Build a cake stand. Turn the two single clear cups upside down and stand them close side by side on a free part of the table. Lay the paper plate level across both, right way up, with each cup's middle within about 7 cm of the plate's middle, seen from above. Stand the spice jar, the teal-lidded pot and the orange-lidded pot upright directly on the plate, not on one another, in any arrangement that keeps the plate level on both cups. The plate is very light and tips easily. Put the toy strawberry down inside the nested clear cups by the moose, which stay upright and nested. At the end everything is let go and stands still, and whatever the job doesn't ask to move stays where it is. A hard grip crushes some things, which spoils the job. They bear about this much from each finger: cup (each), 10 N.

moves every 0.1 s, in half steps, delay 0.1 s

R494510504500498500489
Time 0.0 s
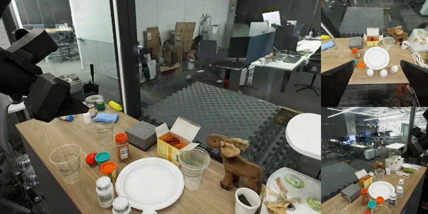C526 R459537335553564555572501430087

R488522508500496500489
R472548517502490498500
R461566525504484496500
R451586531504480496500
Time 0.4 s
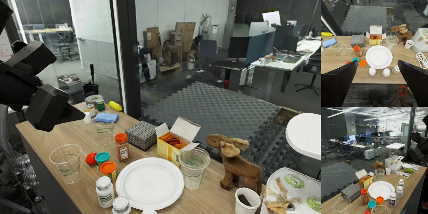C526 R456541337551564557574501433077

R445596535504478496500
R439604537504478496500
R441602537504478496500
R441600537504476498500
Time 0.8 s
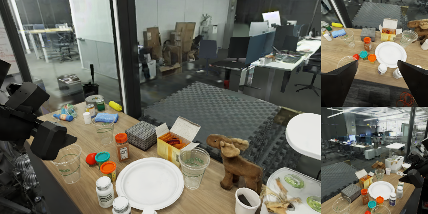C526 R445560343543561566583501445076

R441600537504476498500
R439600537506478496500
R439602537506478496500
R447590531506480498500
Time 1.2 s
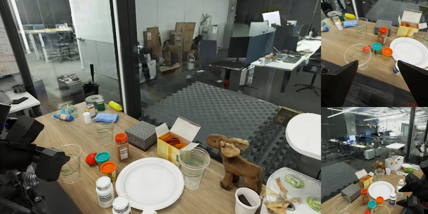C526 R431583351532558575592501461076

R455578529504482498500
R466554521502488498500
R478536512502492500500
R490516504
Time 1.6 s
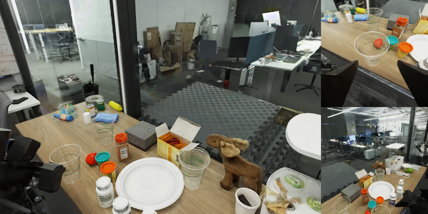C526 R423596356524555580596500471076

R498508500
hold
hold
hold
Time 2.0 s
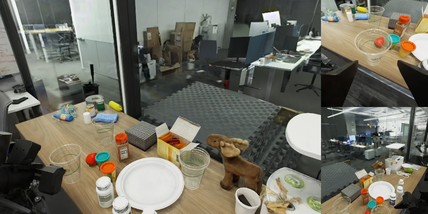C526 R422599356523555580596500472076

hold
R500506504
R500514508502500498500
R500530518506500498500
R498542524508500498500
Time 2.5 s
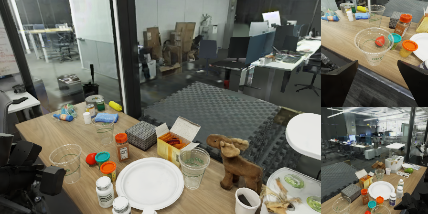C526 R422601357523554581596500472076

R501548532508502498500
R503550538508502498500
R509542544
R511534546
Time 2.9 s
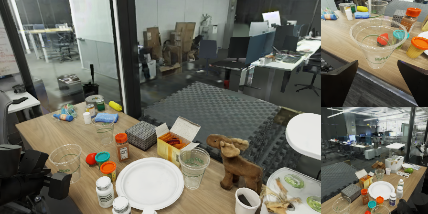C526 R422609363524550583596500472076

R511526542
R511522536
R508514524
R506508516
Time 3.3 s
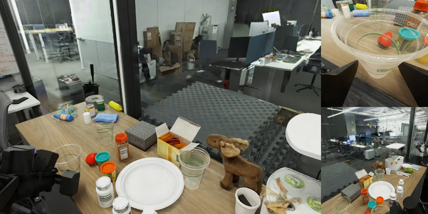C526 R424615371524549583596500472076

R504506506
R502502504
R500500502502500500485
R500500502502500500485
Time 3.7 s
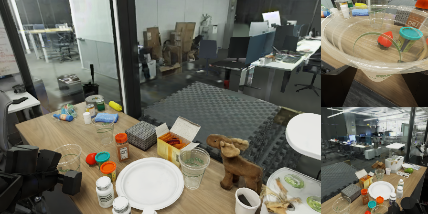C526 R425617372525549583596500472070

hold
hold
hold
hold
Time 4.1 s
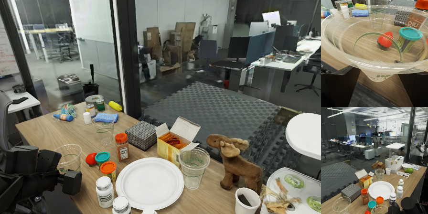C526 R425617373525549584596500472062

R500486506
R498472512
R495446526
R491426538
R493432536
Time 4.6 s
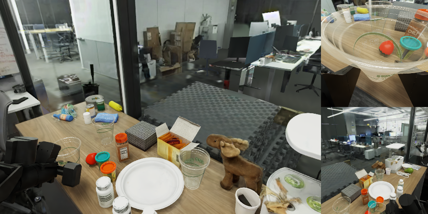C526 R424612375524549584596500472062

R494454524
R496478512
R498492504
hold
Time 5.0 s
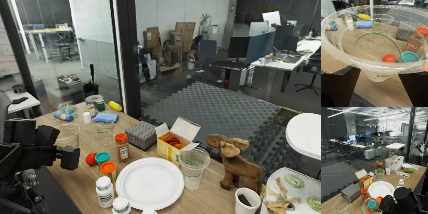C526 R423602381524549584596500472062

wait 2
R498498506498494490500
R492496514498488480500
R483492530497474456500
R473490543495464438500
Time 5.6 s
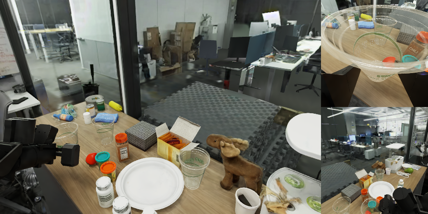C526 R422601383524547585597491478062

R465484557494456418500
R461484563494452406500
R461484565494454400500
R461484565496456400500
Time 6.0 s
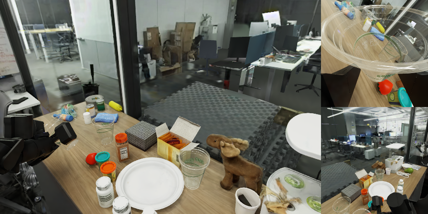C526 R415599395519539590578438510062

R461482565498460400500
R461484565500464400500
R459480565502466398500
R459482565502468398500
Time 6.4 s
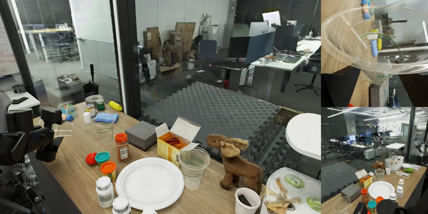C526 R408595408513529595515405527062

R461482565504474396500
R459484565506476396500
R459482565506480396500
R461482565508482396500
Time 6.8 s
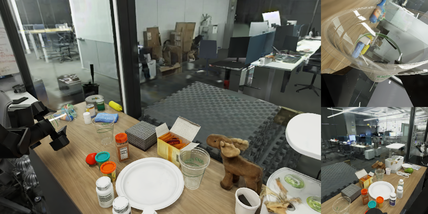C526 R399592421508518598444420520062

R463488561508486400500
R465496557508488404500
R475516545506492422500
R481534532505496438500
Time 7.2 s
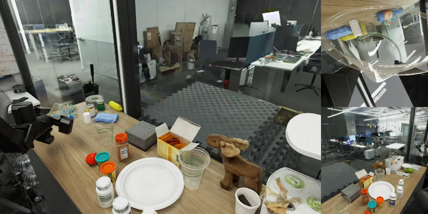C526 R393591432505510599406467508062

R490552514501498462500
R496556504500500478500
R498540490500500490500
R500526480
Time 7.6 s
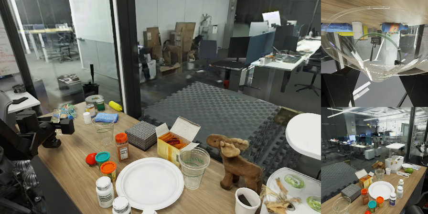C526 R390599436503507600400497504062

R497514470498500498500
R499510464
R497512460492500500500
R497514458488500500500
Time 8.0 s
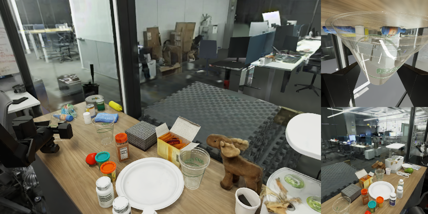C526 R390602430504507600400498504063

R497512462488500498500
R497512468488498498500
R500510478490500498500
R500506484494500500500
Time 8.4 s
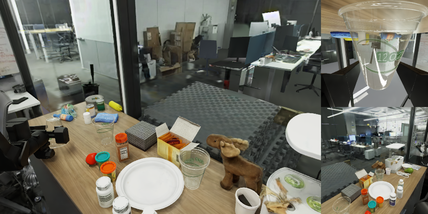C526 R390603423503515599400499504063

R502504492
R500504498
hold
hold
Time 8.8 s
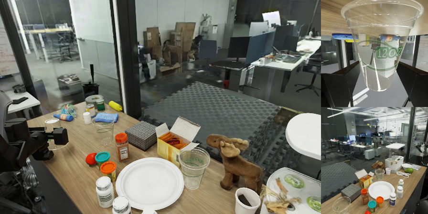C526 R390604421503516599400500504063

R500500500500500500524
R500502500500500500524
R500492494498500500513
R500484488
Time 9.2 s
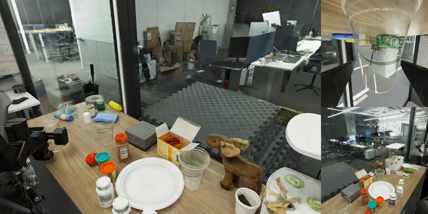C526 R390604421503517599400500504088

R500462476494500500500
R499444468490500500500
R503430460488502506500
R505428456486504512500
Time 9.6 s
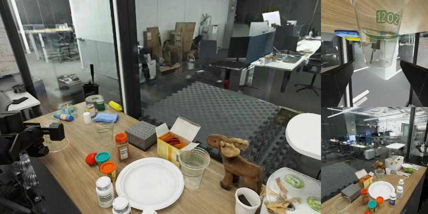C526 R390595416503522598400499504086

R517442466489514536500
R527462475489520554500
R542486489496530578500
R548502497502538590500
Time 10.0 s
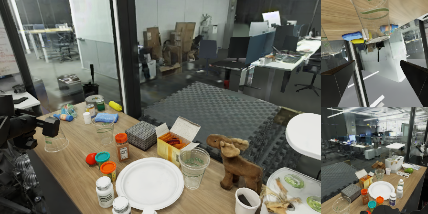C526 R394584411507530595405472516086

R550510501506542598500
R552510501508542598500
R552510503510544596500
R550512503512546596500
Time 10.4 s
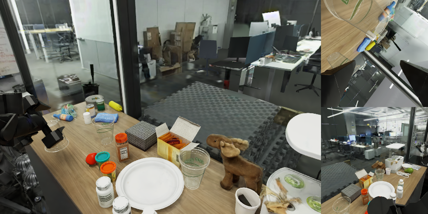C526 R402586411515534593443426536086

R552510503516546596500
R550512501518546596500
R552510503520548596500
R552510503522550594500
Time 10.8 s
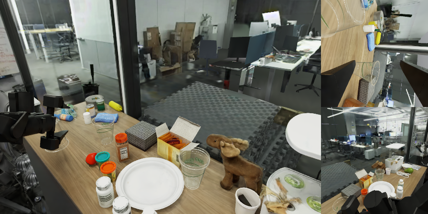C526 R414588411525538589523408532086

R550510503526550591500
R550510501528552591500
R552512501530552589500
R550510503530552589500
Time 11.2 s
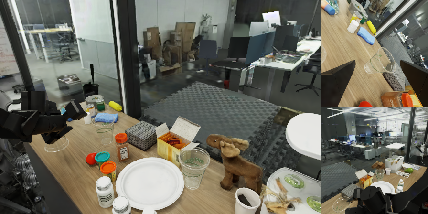C526 R424591411534541584580440497086

R544510503530548579500
R540508501527544569500
R528506499519530546500
R520504502513518530500
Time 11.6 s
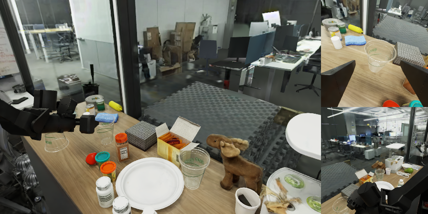C526 R432593412541545580591490459086

R508502502506508512500
hold
hold
hold
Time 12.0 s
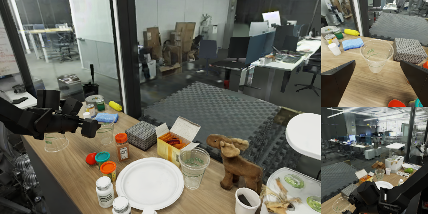C526 R434593412542545579588499453086

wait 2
R502510502
R502514506
R508528514504500498500
R512538520508500496500
